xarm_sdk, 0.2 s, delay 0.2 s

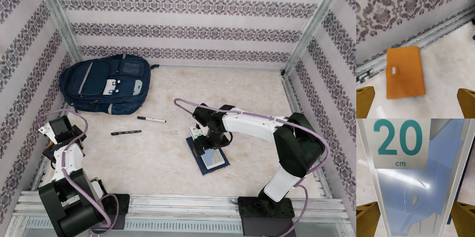R 214 -101 56, 2 3 -100, 40 -92 -2, 78. L 209 479 87, 41 56 -72, 83 -56 3, 93. Camera -190 41 870, 56 -1 -83, 1 -100 3
right.set_servo_cartesian([213.7, -101.4, 55.7, -178.7, -1.8, 23.6])
right.set_gripper_position(717)
left.set_servo_cartesian([208.9, 478.9, 87.2, 177.5, -44.2, 57.6])
left.set_gripper_position(846)

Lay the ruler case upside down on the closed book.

right.set_servo_cartesian([203.7, -112.7, 29.1, -180.2, 1.0, 22.9])
right.set_gripper_position(586)
left.set_servo_cartesian([199.5, 499.4, 79.4, 180.4, -46.8, 62.5])
left.set_gripper_position(847)
